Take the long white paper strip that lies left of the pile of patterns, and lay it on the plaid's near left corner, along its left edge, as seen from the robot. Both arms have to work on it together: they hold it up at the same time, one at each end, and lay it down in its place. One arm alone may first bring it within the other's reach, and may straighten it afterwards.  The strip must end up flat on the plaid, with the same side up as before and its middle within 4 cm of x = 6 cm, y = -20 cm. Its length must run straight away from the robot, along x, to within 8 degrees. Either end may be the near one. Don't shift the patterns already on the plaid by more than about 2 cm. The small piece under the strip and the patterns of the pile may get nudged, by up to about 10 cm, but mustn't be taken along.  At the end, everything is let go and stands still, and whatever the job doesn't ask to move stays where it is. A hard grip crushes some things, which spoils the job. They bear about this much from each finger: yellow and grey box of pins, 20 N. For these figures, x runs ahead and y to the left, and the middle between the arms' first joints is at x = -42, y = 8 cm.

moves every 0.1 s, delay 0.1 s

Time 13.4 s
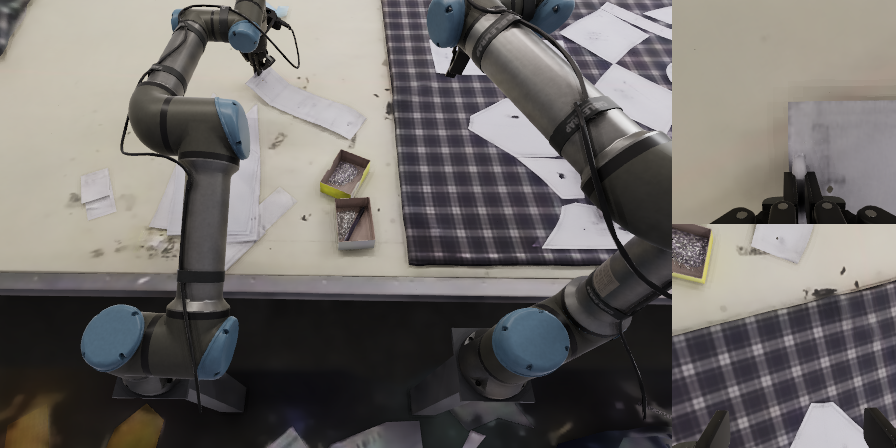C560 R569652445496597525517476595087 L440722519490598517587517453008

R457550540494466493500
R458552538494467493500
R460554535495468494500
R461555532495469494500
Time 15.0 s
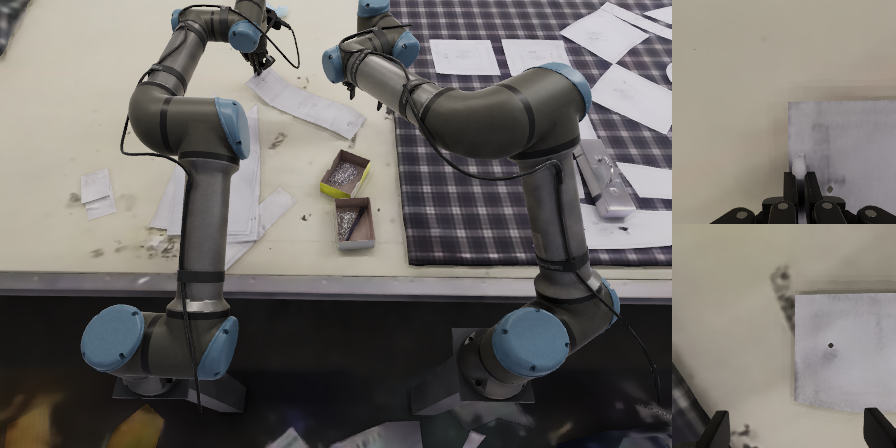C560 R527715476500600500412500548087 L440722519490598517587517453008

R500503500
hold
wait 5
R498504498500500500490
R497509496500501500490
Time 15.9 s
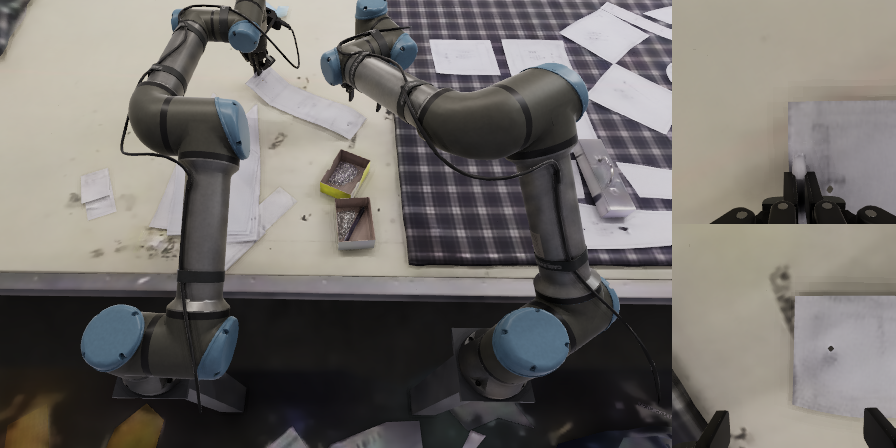C560 R527717476500600500412500547087 L440722519490598517587517453008

R496513494500501500479
R496514494500501500488
R496515494500501500477
R495515494500501500488
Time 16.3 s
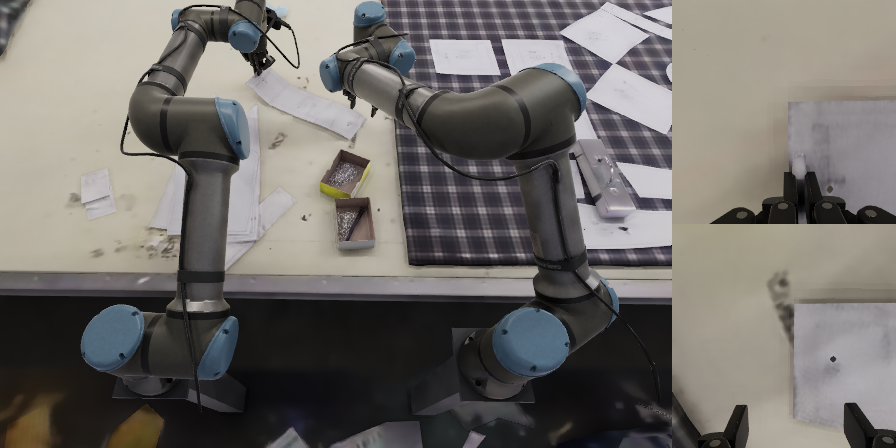C560 R526721474500600500412500548066 L440722519490598517587517453008

R495515493500501500478
R495514493500501500489
R497515494500501500483
R497515495500501500493
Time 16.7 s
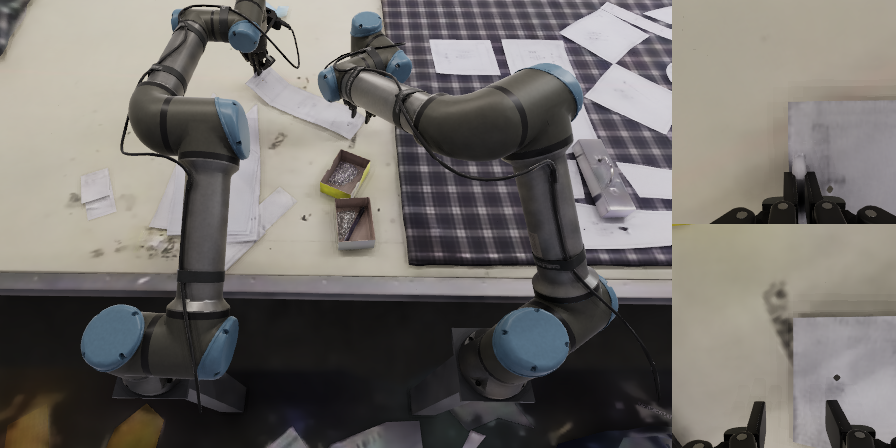C560 R524726472500600500413500549043 L440722519490598517587517453008

R498516497500501500493
R498516498
R499511499
R500508499
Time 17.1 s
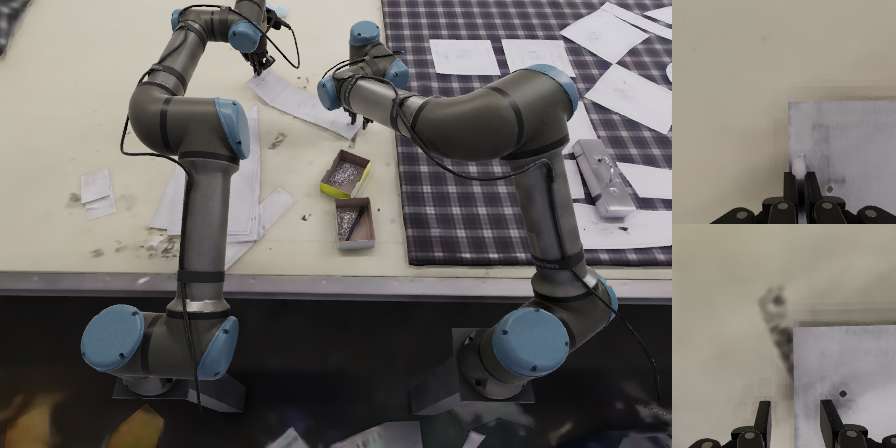C560 R524731471500600500414500550036 L440722519490598517587517453008

R500507499
R500506499500500500464
R500504499500500500464
R500501500500500500465
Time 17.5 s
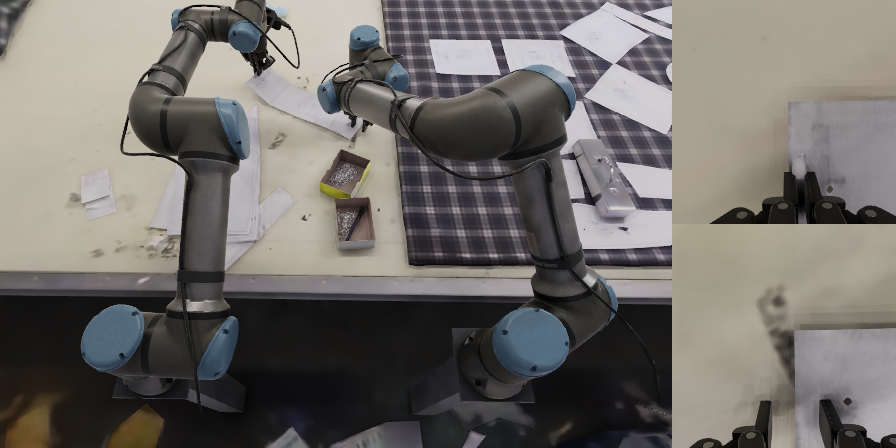C560 R524733471500600500414500550028 L440722519490598517587517453008

R500501500500500500480
R500501500500500500492
R499500500500500500492
R500500500500500500492
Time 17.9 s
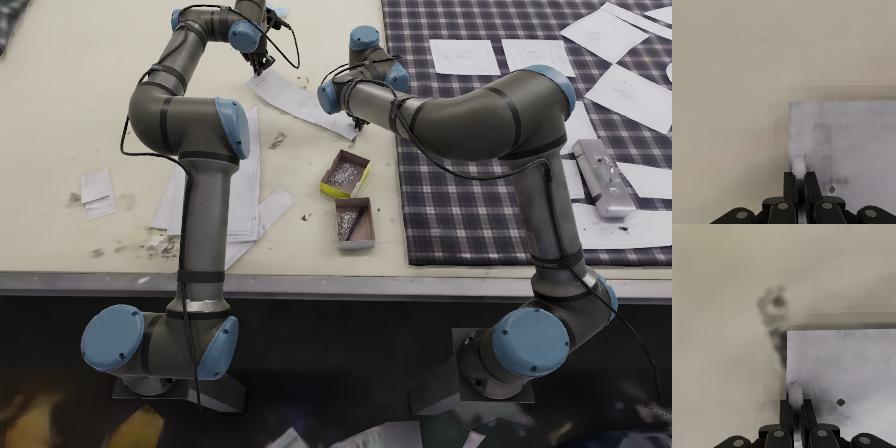C560 R524733471500600500414500550009 L440722519490598517587517453008

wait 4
R500495500
R500491500
R499486500
R499482501
R499482501
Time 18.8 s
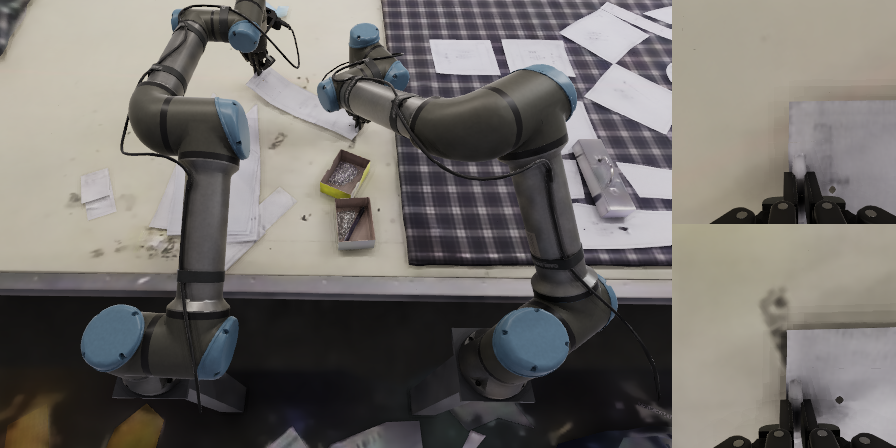C560 R524731470501600500414501550009 L440722519490598517587517453008

R499482501
R498482501
R498482501
R498487501
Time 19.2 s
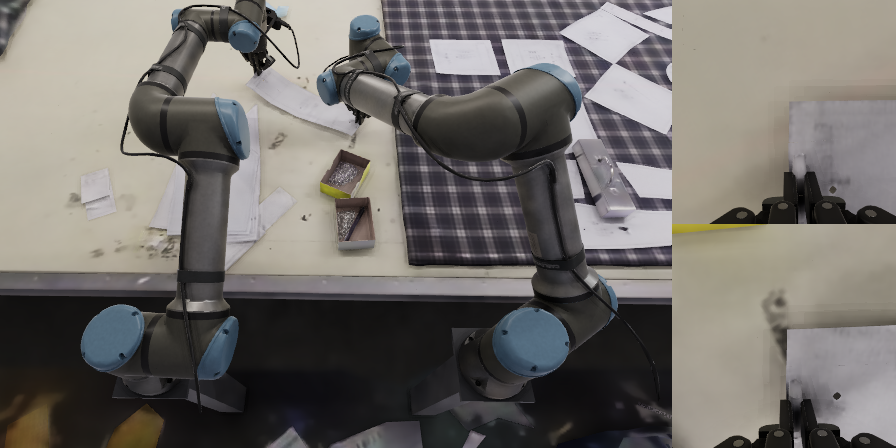C560 R524726471501600500414501550009 L440722519490598517587517453008

R499492501
R499496501
R499496501
R499497501
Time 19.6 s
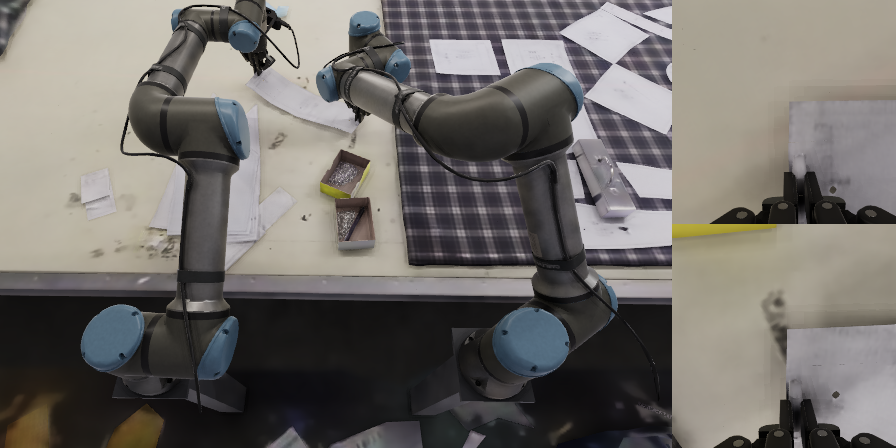C560 R523724471501600500414501550009 L440722519490598517587517453008

R500498500
hold
hold
hold
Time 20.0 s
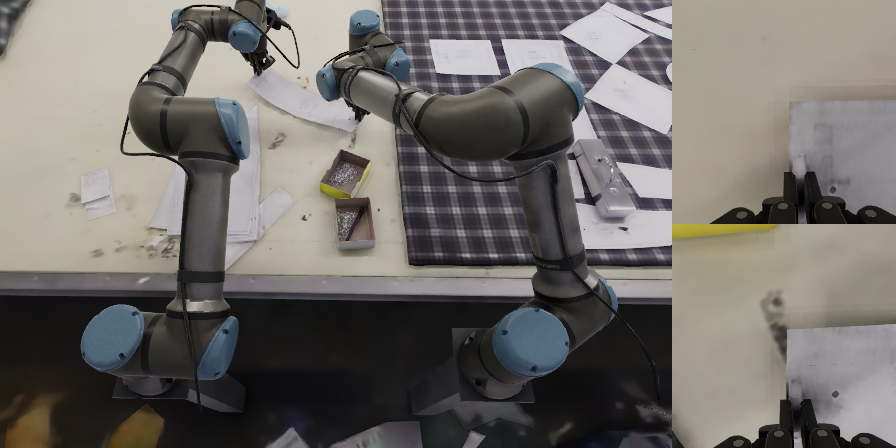C560 R523723471500600500414500550009 L440722519490598517587517453008

hold
R501495498 L502496499
R502489496 L504492498501501502492
R503485494500501500492 L506488498501501503492
R503485493 L507487498502502503492
R503486492499502500492 L506487498501502502492
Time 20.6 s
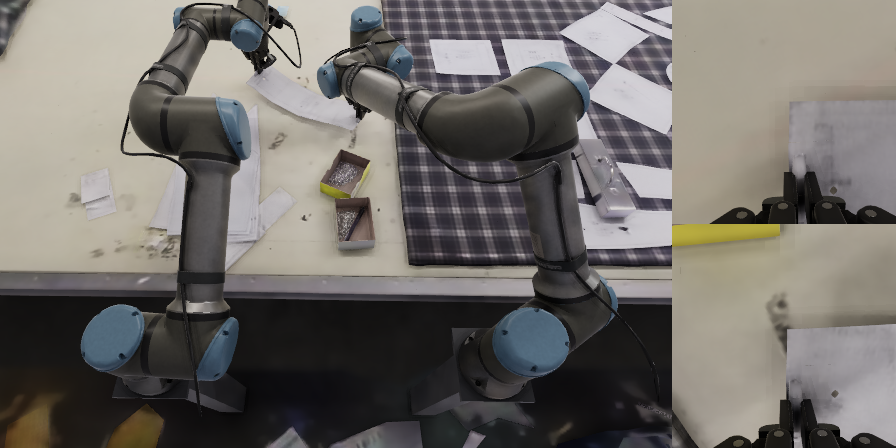C560 R524720470500600500414500551009 L441719519488598518586519453008

R503486492 L507488497501502502492
R504487491500503500492 L508488498501502502492
R505487491 L509488497502502502492
R505488490500503500492 L510488497502503502492
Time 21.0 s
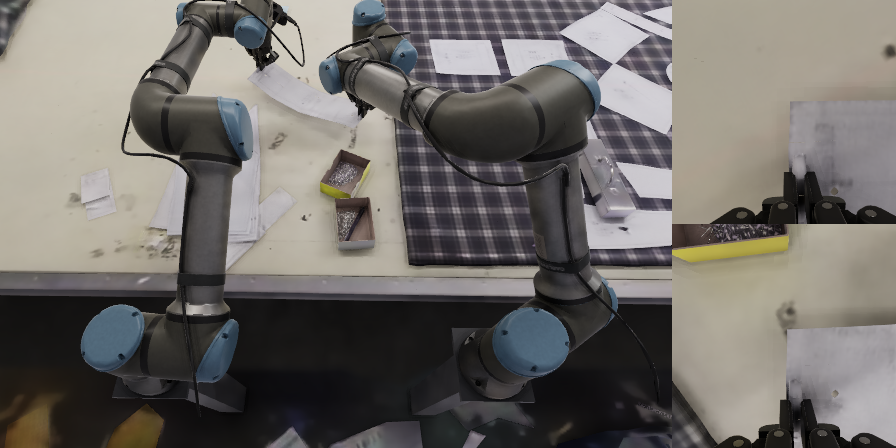C560 R525715467500600500415500553009 L443715518486597520584522451008

R505489489500502500492 L511489496501503502492
R506490487500503500492 L511490497501503502492
R506490487500503500492 L511491496501503502492
R506490488500503500492 L511490496501503502492
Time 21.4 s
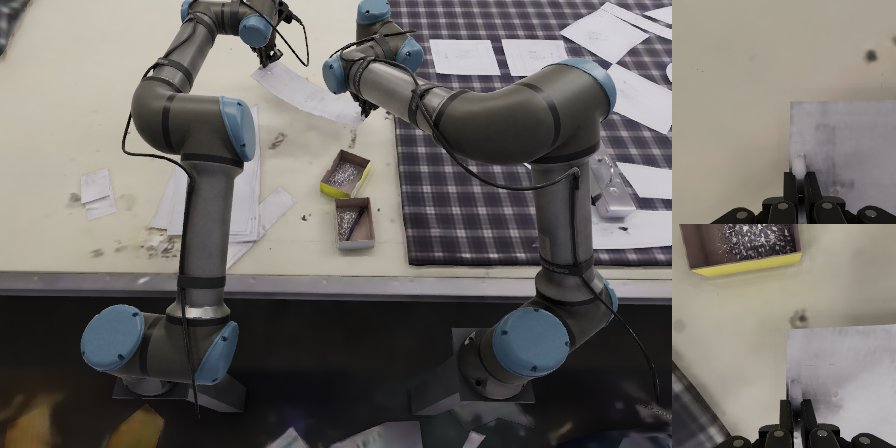C560 R527711463500600500417500556009 L447711517485596522582525449008

R506491487500503500492 L513491496501503501492
R506492486500503500492 L513492496501503501492
R505492487500503500492 L513491496501503501492
R505492487500503500492 L513492495501503501492
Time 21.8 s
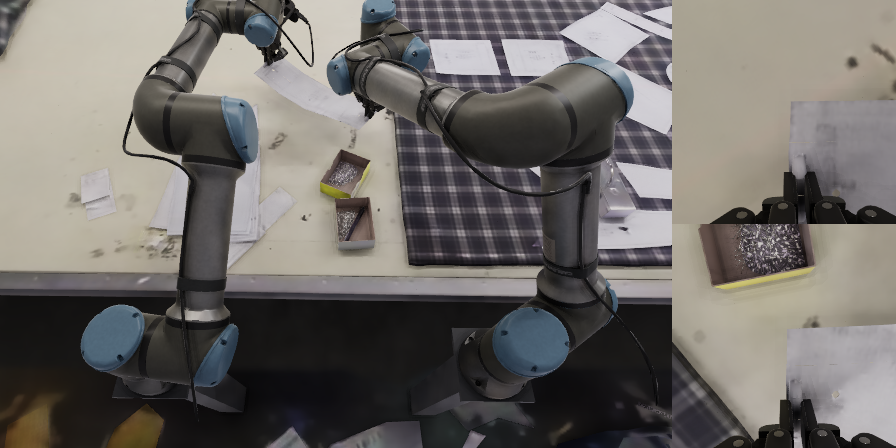C560 R529707458500600500419500559009 L451708516484596524580526446008

R506493487500504500492 L513493495500504501492
R507494486500504500492 L514494495501504501492
R507495486500504500492 L515494495501504501492
R506496486500503500492 L515495494501503501492
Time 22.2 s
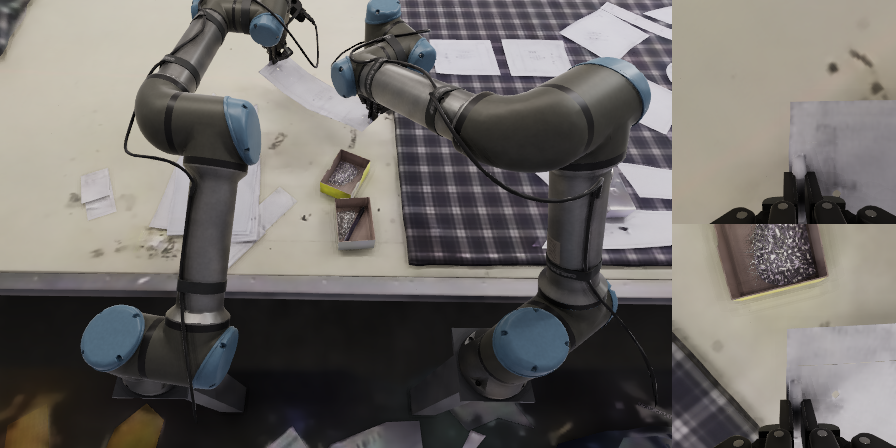C560 R532705453500600500422500563009 L455706514484596525577528443008

R506496486500503500492 L515495494500504501492
R506497486500503500492 L515497494500504501492
R507497485500504500492 L515497494500504501492
R506498487500504500492 L514497494501503500492
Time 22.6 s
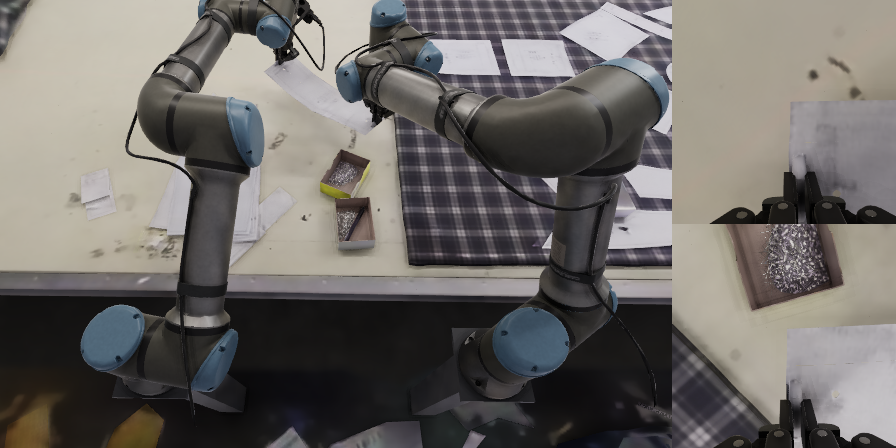C560 R534704448500600500425500566009 L461705512484595526574529439008

R506499486500504500492 L514498494501504500492
R506499486500503500492 L515499494500504500492
R506500485500504500492 L517499494500504501492
R505499488500503500492 L514499495500503500492
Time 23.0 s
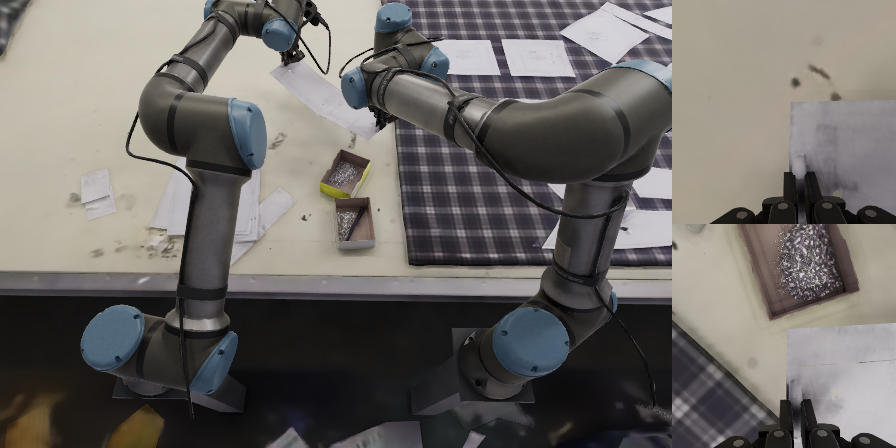C560 R536703443500600500428500569009 L466704510485595528571530436008

R505500487500503500492 L514502494500503500492
R506500487500503500492 L514499495500504500492
R506500485500504500492 L517499494500504501492
R505500488500504500492 L514499494500504500492
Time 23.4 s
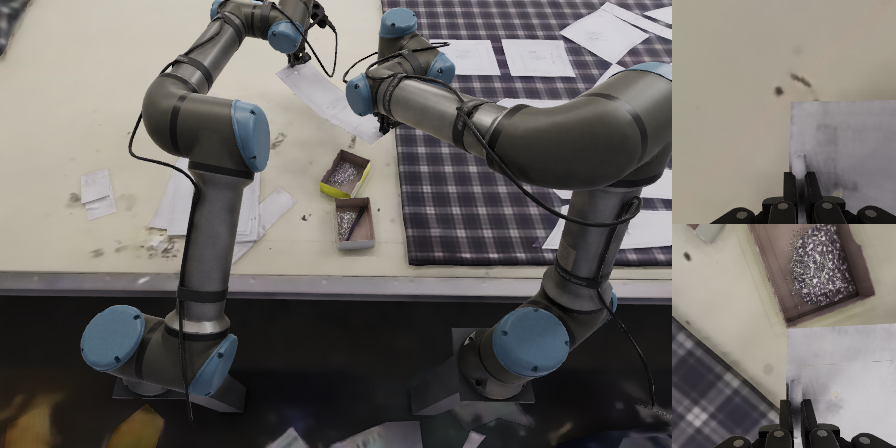C560 R539703438501600500431500572009 L471704508486595528568530433008

R505500487500503500492 L514500494501503500492
R505500487500503500492 L514500494501504500492
R506500485500504500492 L517500494500504500492
R505500487500504501492 L514499494500503500492
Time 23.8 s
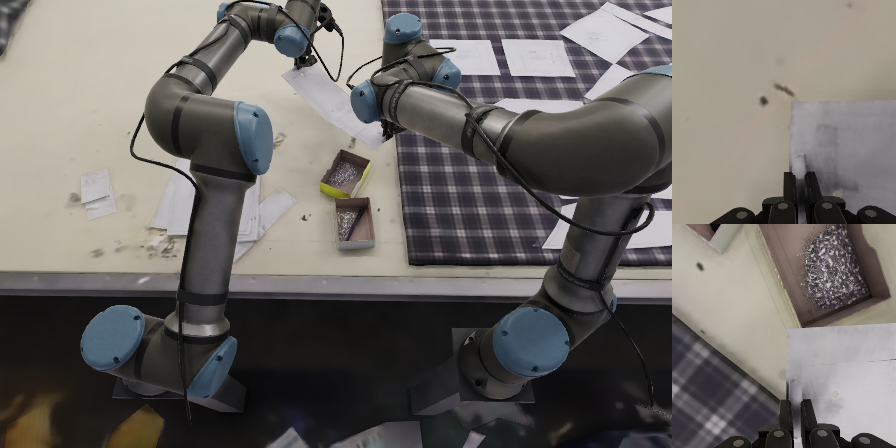C560 R541703434501600500434500575009 L476704506487595529565530430008

R505500488500503501492 L515499494500503500492
R505500487500503500492 L515501494500503501492
R506500486500504500492 L516499494500504501492
R505500487500504500492 L515499494500504500492
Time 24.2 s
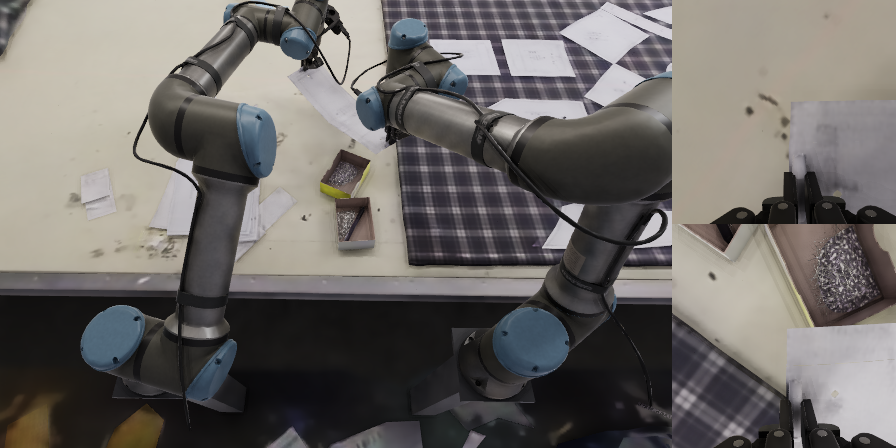C560 R543703429500600500437500578009 L481704504488595530562531428008

R505500488500503500492 L515502494500504500492
R505500488500503500492 L516500494500504500492
R505501486500503500492 L516500494500503500492
R505500487500503500492 L514500494500503500492
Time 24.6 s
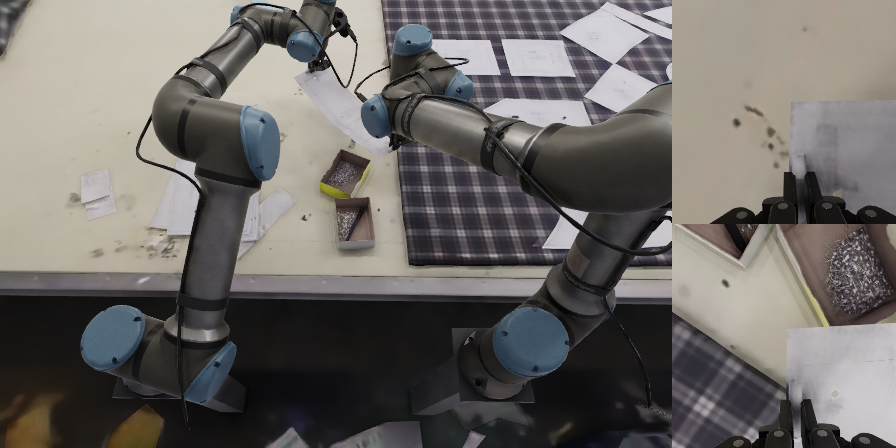C560 R545703424500600500441500581009 L486704502489595530559531425008

R504500487500503500492 L515500494500503500492
R505500488500504500492 L516500493501504500492
R505501487500504500492 L517499493501504500492
R505500487499504500492 L516499493501504500492
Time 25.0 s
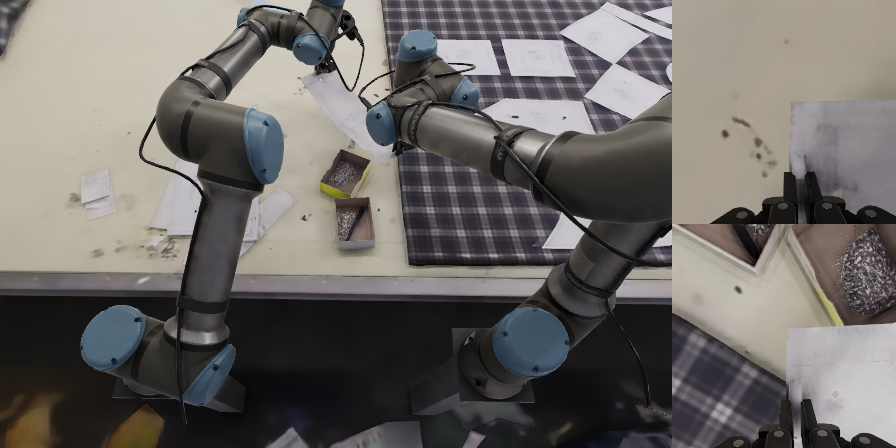C560 R546703420500600500444500583009 L492704500490595531556531423008

R504500488500503500492 L515499494500503500492
R504500487500503500492 L516499494500503500492
R504501487500503500492 L516500494500504500492
R504500487500503500492 L516501493500504500492
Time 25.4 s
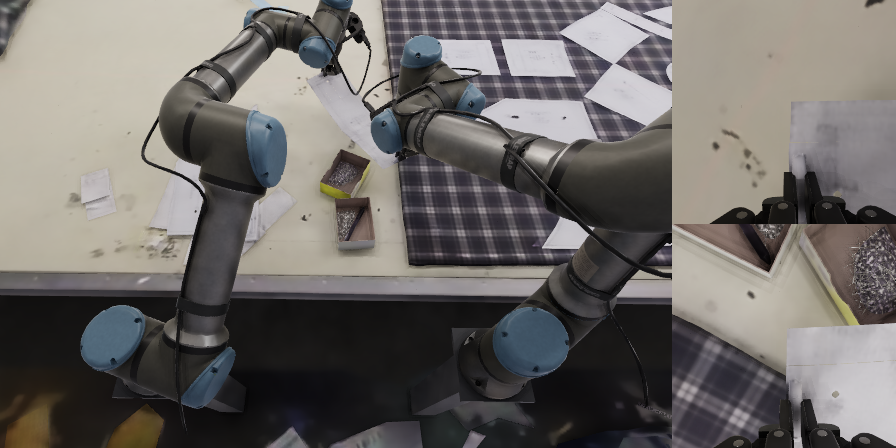C560 R548703415500600500448500585009 L497704498492594532553531421008

R504500488500504500492 L516502493500504500492
R505500488500504500492 L516500493500503500492
R505501488500504500492 L516499493500504501492
R505501487500503500492 L516499494500504500492
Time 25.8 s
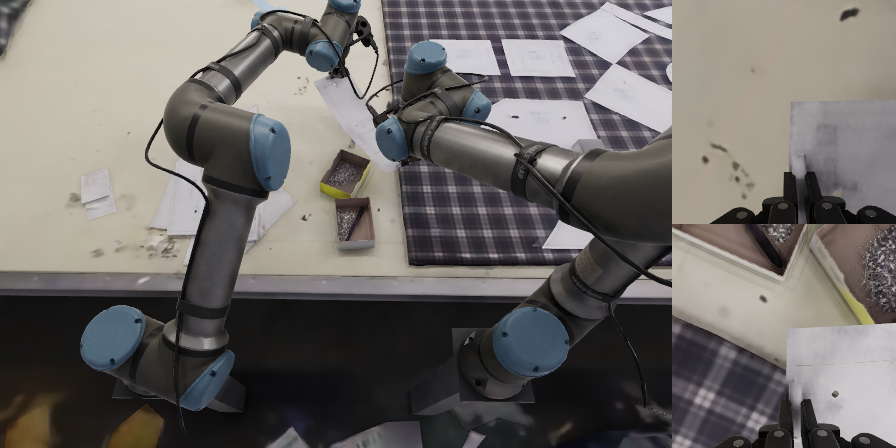C560 R550703411500600500452500588009 L502704496493594532549531419008

R504500487500503500492 L516501493500504500492
R504500488500503500492 L516502493500503500492
R504500488499503500492 L516502492500503501492
R504501488499503500492 L516501493500503501492
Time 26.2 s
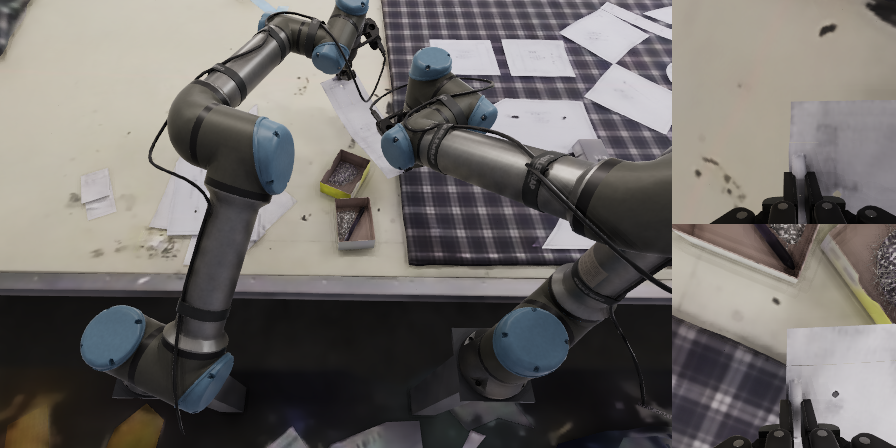C560 R551703406500600500455500589009 L508704493494594533545532417008

R503500492 L511502495
R503501492500503500492 L511503496500503500492
R503500491 L512503495500503500492
R504501488500504500492 L516503493500504500492
